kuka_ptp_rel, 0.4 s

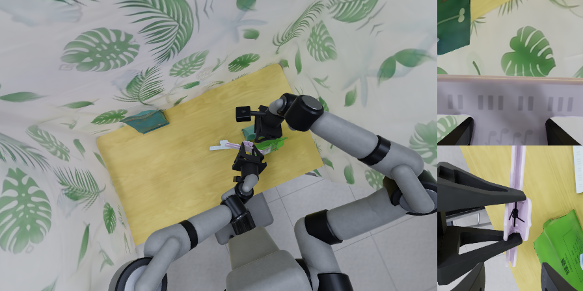R joints 38 136 78 -113 77 63 -79, 382 -158 369, -30 41 -86, 81 -37 -46, 35. L joints -99 17 -110 -120 -76 13 -53, 361 -124 307, 74 -34 -58, 53 82 19, 40. Camera 365 -7 1031, 5 -3 -100, -37 -93 1

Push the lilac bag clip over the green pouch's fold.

R: PTP_REL {A1 -0.23, A2 0.01, A3 -1.16, A4 0.29, A5 2.32, A6 0.08, A7 1.10}
R: GRIP(35.7)
L: PTP_REL {A1 -0.52, A2 -0.76, A3 0.42, A4 0.14, A5 -0.58, A6 0.12, A7 -0.59}
L: GRIP(0.4)
